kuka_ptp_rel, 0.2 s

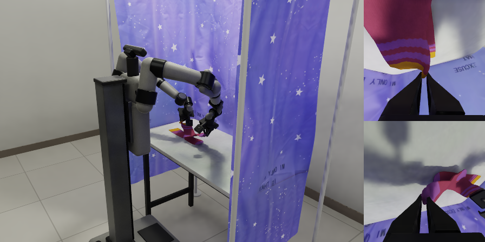R joints -74 37 -93 -85 -56 -35 -17, 414 -77 92, 11 31 -94, -20 94 29, 10. L joints -66 30 -91 -93 -42 49 -91, 432 211 94, 0 59 -80, -96 23 18, 10. Camera -733 -1428 823, 55 76 -34, 81 -58 0

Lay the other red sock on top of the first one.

R: PTP_REL {A1 3.66, A2 -5.21, A3 3.50, A4 5.86, A5 -5.29, A6 -3.55, A7 1.75}
R: GRIP(0.0)
L: PTP_REL {A1 -0.29, A2 0.06, A3 -1.46, A4 2.62, A5 4.91, A6 0.25, A7 2.86}
L: GRIP(0.0)
